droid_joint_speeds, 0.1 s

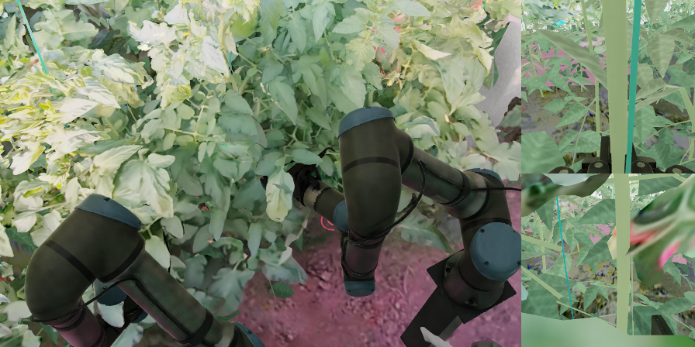R joints -27 -138 -135 66 47 20, 518 -71 679, 92 25 -31, 26 -97 0, 55. L joints -63 -137 -133 67 54 16, 623 372 695, 94 -20 -29, -22 -98 -4, 11. Camera -238 353 2193, 43 -23 -88, -47 -88 0

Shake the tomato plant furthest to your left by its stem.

[0.00, 0.00, 0.00, 0.00, 0.00, 0.00, 0.38, 0.10, -0.04, -0.18, 0.18, -0.09, 0.05, 1.00]
